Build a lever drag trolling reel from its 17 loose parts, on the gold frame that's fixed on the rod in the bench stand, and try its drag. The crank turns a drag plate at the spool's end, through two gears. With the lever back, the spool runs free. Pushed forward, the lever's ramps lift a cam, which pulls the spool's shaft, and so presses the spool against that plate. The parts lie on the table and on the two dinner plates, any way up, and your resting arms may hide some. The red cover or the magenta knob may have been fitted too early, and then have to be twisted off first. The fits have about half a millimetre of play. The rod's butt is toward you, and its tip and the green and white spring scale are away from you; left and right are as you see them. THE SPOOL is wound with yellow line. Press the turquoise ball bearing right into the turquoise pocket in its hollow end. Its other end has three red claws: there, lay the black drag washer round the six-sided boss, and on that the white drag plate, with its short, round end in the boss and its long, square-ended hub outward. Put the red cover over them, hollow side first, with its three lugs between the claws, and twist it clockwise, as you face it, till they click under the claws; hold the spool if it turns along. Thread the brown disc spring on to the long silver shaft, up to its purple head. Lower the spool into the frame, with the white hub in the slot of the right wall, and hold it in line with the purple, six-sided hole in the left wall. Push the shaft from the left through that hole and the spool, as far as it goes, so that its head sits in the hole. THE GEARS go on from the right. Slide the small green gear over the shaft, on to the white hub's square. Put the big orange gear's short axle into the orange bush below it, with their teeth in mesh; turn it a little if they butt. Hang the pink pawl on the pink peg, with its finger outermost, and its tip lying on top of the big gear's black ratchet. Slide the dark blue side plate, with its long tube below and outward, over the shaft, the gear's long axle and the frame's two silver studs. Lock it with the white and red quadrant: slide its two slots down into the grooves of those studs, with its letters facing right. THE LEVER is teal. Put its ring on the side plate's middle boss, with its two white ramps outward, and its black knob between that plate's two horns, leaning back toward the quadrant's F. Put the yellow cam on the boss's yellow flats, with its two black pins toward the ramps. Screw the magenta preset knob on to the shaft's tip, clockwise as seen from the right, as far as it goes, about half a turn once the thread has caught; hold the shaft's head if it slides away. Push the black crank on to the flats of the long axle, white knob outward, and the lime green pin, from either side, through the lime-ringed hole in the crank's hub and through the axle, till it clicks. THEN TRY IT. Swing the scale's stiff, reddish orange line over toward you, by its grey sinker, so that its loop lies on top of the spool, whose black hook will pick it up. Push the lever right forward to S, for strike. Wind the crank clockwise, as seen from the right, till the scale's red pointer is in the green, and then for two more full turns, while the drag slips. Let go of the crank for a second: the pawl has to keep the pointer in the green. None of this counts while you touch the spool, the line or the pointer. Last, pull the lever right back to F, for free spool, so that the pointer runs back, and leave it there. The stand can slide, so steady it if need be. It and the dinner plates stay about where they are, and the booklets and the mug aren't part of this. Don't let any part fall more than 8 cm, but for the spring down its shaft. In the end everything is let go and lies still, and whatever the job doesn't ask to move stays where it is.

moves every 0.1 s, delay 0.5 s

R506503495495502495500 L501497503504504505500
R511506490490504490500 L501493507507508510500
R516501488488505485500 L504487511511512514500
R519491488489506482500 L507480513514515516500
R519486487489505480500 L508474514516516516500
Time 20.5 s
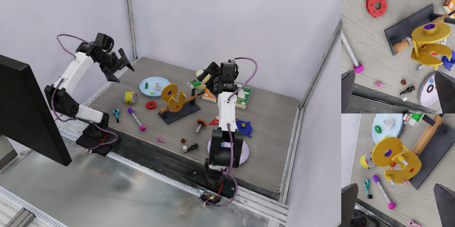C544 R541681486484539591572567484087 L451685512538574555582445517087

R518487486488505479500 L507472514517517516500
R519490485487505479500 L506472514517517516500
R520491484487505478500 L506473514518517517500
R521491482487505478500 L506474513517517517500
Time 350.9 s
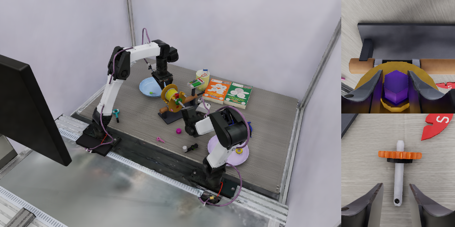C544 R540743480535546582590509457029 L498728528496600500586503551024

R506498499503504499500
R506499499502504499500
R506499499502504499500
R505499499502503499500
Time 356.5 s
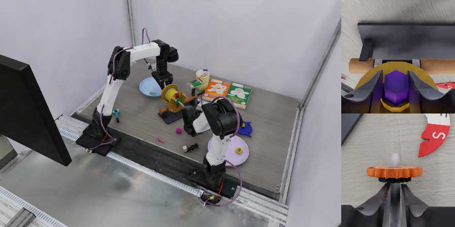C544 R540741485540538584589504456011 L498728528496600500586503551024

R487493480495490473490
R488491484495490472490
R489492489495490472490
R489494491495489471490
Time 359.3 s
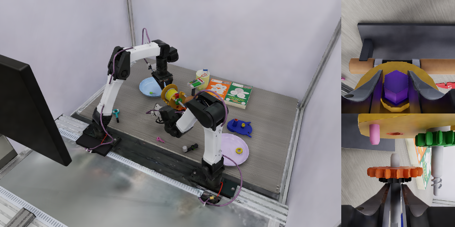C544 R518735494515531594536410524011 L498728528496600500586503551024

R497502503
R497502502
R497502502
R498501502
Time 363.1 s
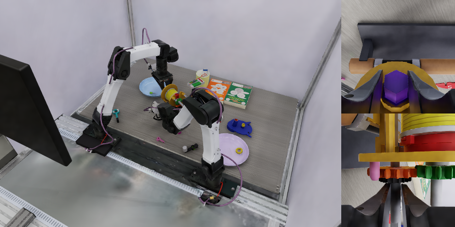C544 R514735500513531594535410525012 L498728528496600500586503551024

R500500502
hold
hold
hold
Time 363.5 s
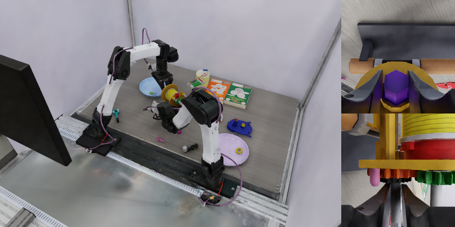C544 R514735501513531594535410525012 L498728528496600500586503551024

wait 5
R500500501
R500500500
hold
hold
hold
hold
R500500500500500500520
R501500500500500500520
R500500500500500500518
R501502498
R500502498
R500502498
R500502498
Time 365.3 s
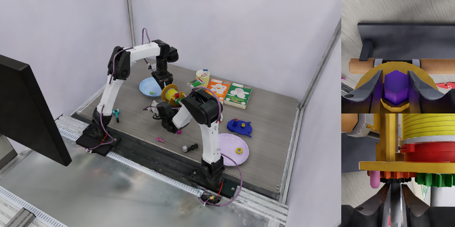C544 R513734502513531594535410524028 L498728528496600500586503551024

R501502498
R501502498
R501502498
R501502498
R502502498
R502502499
R502502499
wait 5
R502503486497503501500
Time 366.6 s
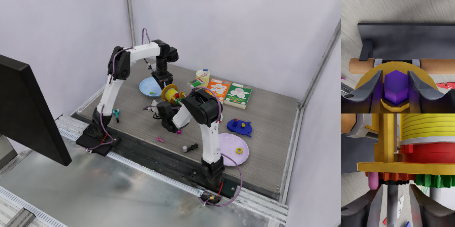C544 R514735501513531594535409525030 L498728528496600500586503551024

R505506471495507502500
R508508466494509502500
R499502458494513507500
R493499456495516511500
R490501456493520514500
R488499460493522516500
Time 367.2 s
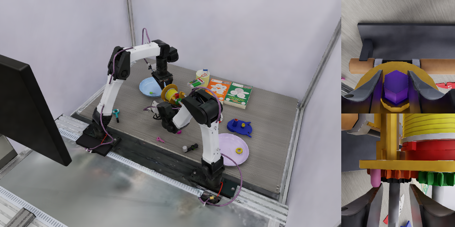C544 R515737499515533593534410526030 L498728528496600500586503551024

R492495466494525518500
R495496467494527518500
R497500466493527516500
R498503466492526514500
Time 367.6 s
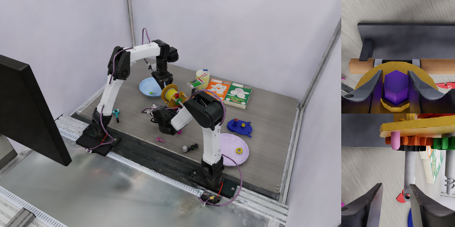C544 R511738487520540590543414528030 L498728528496600500586503551024

R499504466491525513500
R498503466491525514500
R496503468490524515500
R495504468489524515500
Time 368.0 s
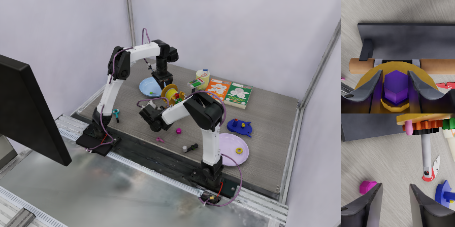C544 R505737481528550582566428521030 L498728528496600500586503551024

R495504469489523515500
R494503469489523515500
R493503470489523516500
R493502472488523516500
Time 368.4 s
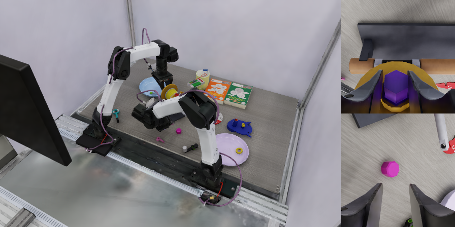C544 R502738475536558573578439510030 L498728528496600500586503551024

R493502473488523516500
R494502475488523515500
R495502477488524515500
R497501479488524515500
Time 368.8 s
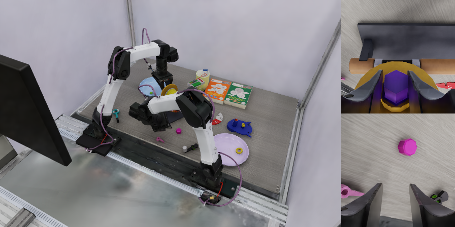C544 R498740468538571559590456495030 L498728528496600500586503551024

R497501482488524515500
R497500482488524516500
R496498484488523516500
R496496484488523517500
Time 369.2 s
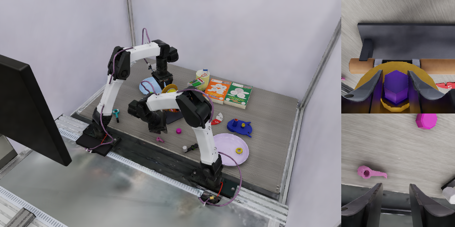C544 R493742462533582547594473481030 L498728528496600500586503551024

R496494485488523517500
R497493486489523518500
R497493486489523518500
R497494487489523518500
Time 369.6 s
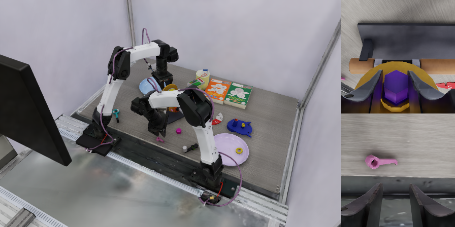C544 R491745459528590532592485463030 L498728528496600500586503551024

R496494490489523519500
R496495491489523519500
R496494492490522519500
R495493494490522519500
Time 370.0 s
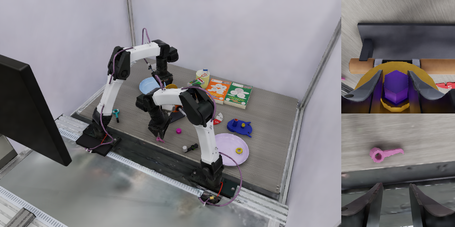C544 R490746457518597519584495445030 L498728528496600500586503551024

R495492495490522520500
R495492497490522520500
R496493498489522520500
R495492500489522520500
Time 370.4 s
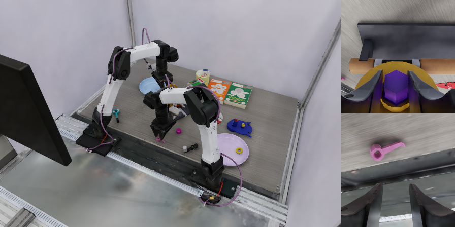C544 R489748456504600509570504429030 L498728528496600500586503551024

R495492502489522521500
R495492502490522521500
R498492502490521519500
R499492502491518517500
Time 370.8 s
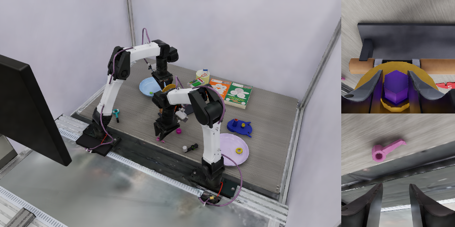C544 R488748457488599503553509416030 L498728528496600500586503551024

R498491502492514514500
R499491501493512512500
R499491501493510511500
R500492500493510511500
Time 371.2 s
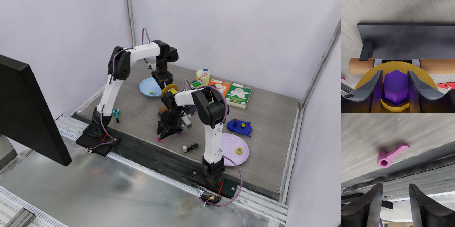C544 R488750459472596500533510406030 L498728528496600500586503551024

R502493501493510510500
R501493499493509509500
R499492497494506507500
R497491495495503505500
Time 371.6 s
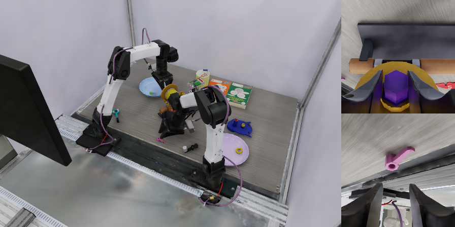C544 R489750461463593500520508402030 L498728528496600500586503551024

R497492493495502504500
R498493492495502503500
R498493492495502503500
R499494492496501502500
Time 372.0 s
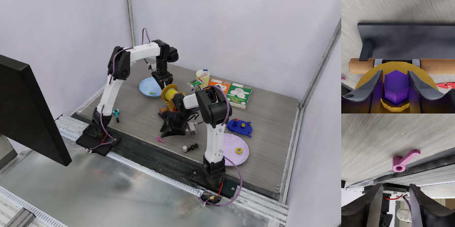C544 R490750463457590502511507401030 L498728528496600500586503551024

R500495493497501501500
R501498494
R501500495
R501502497
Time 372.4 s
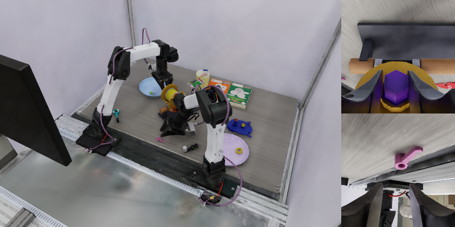C544 R489750463455589501510506401030 L498728528496600500586503551024

R501502498
hold
hold
hold
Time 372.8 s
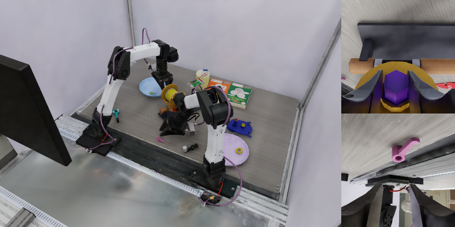C544 R489748462453588500509504400030 L498728528496600500586503551024

hold
R496506504
R493512505502501501500
R491517506
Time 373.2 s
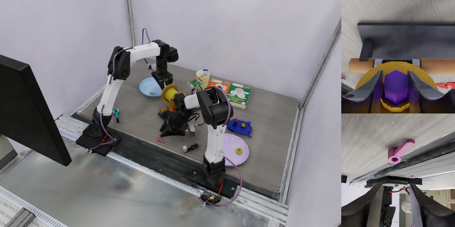C544 R489748461454589499508503400030 L498728528496600500586503551024

R491521505
R490520503500500500500
R490517503
R491514502
R493514501500499499500
R494515499
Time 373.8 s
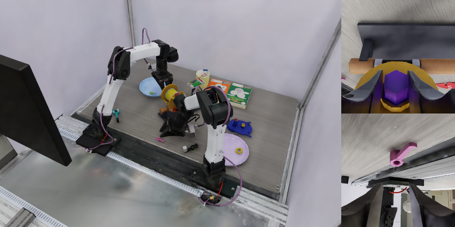C544 R488751462453588500507504400030 L498728528496600500586503551024

R494516499499499499500
R495513500
R495511500
R496508501
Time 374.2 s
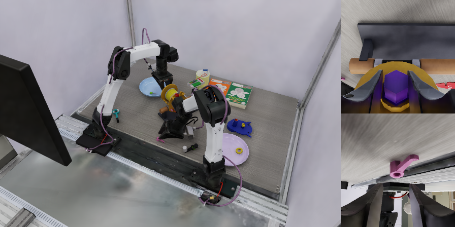C544 R487754462453588500507503400030 L498728528496600500586503551024

R496507501
R496508500
R497508500
R497507500
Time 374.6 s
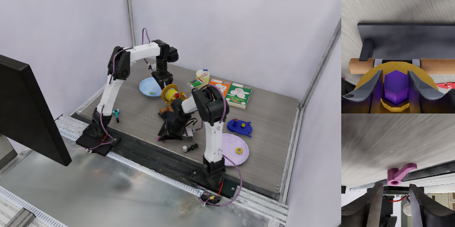C544 R486756461453588499507502400030 L498728528496600500586503551024

R499504501
hold
hold
R501500500500500499470
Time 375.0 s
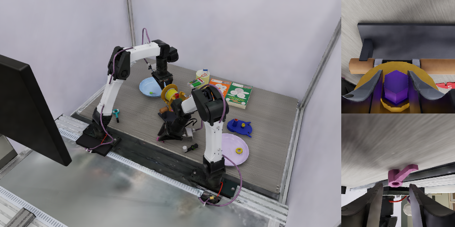C544 R486757461453588498508502400030 L498728528496600500586503551024

R501501500500500499470
R501500500500500499481
R502501500500500498486
R502501500500500498486
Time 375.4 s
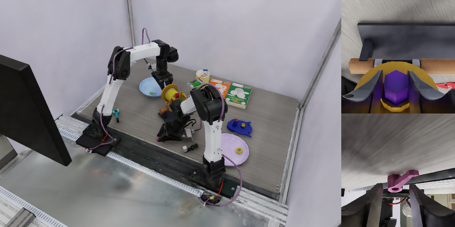C544 R485758461453588498508502400030 L498728528496600500586503551024

R502501500500500498486
hold
hold
hold
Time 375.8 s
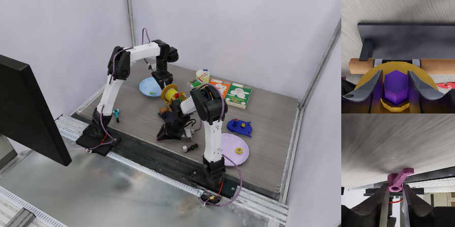C544 R485757461452588498508502400015 L498728528496600500586503551024

hold
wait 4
R504487501502499498490
R507474501505497496490
R510467504511493494490
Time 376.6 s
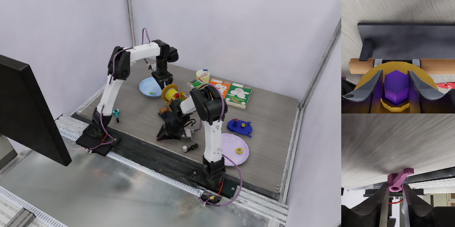C544 R485757461453588498508502400015 L498728528496600500586503551024

R508461507518489495490
R506464509522485496490
R506472509523483496490
R506477508524482495490
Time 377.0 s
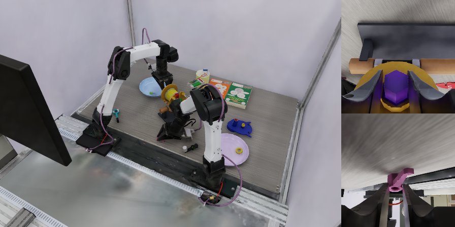C544 R487758461457590498508501400015 L498728528496600500586503551024

R505480508524482495490
R504480508525482495490
R504482508526481494490
R503484509526481494490
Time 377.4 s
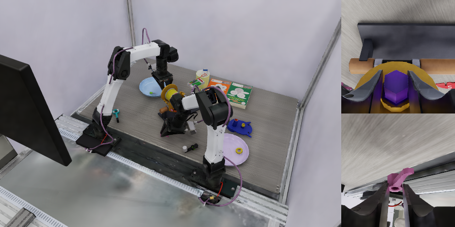C544 R492750464466594509517516403015 L498728528496600500586503551024

R502483511527481494490
R502483514527481495490
R501482515528481495490
R500482516528481495490
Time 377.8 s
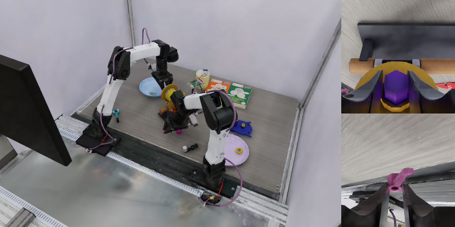C544 R496746466473594523533531411015 L498728528496600500586503551024

R500481516529481494490
R499480517529481494490
R498479518530481494490
R497479519530481494490
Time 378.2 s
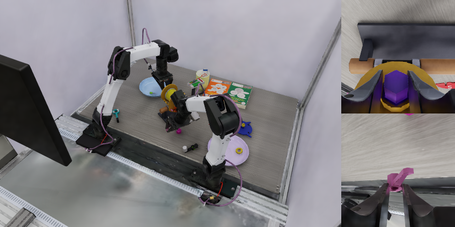C544 R499744468478590537549543424015 L498728528496600500586503551024

R496479519531480494490
R496478519531480495490
R495476520532480495490
R495474521532480495490
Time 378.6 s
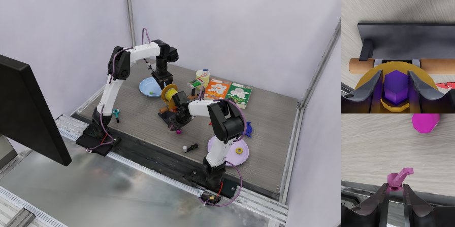C544 R502741471480584551564551442015 L498728528496600500586503551024

R495473522533481495490
R496472523533481495490
R496472523534481495490
R496470524534481495490
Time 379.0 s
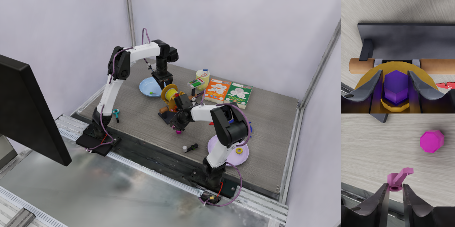C544 R504740473478574563577553464015 L498728528496600500586503551024

R494468522535480495490
R492466521535479496490
R492466520536479496490
R491467520536479495490
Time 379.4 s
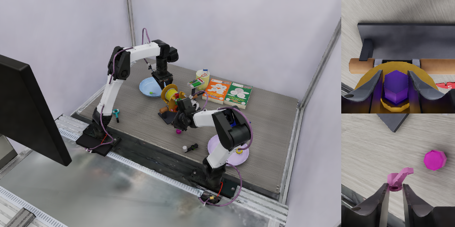C544 R505739476474563574586550487015 L498728528496600500586503551024

R491468518536478494490
R490469517536478494490
R491466516537478494490
R492472515534480494490
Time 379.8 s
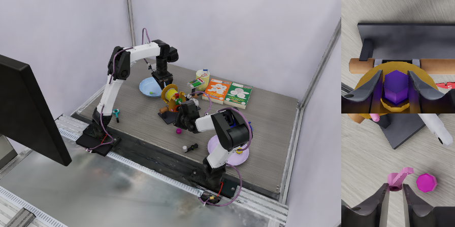C544 R507737480469549582590542509015 L498728528496600500586503551024

R493475513530482494490
R493476510525484496490
R490473510522486498490
R487472510520488500490
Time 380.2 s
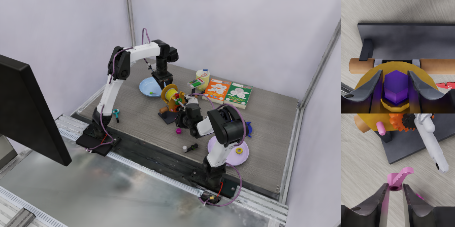C544 R508737485461535585591530529015 L498728528496600500586503551024

R485474510518489501490
R486474511517490501490
R486472513517490502490
R485468516517491502490
